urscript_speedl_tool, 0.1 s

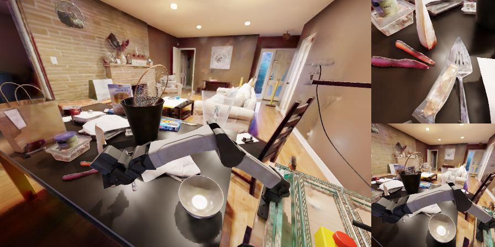R -252 422 387, -55 49 67, 80 10 59, 64. Camera 486, 2 40 91, 100 -4 0

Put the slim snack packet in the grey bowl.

speedl(in_tool([0.000, 0.000, 0.000, 0.00, 0.00, 0.00]), a=5)
rq_move(31)
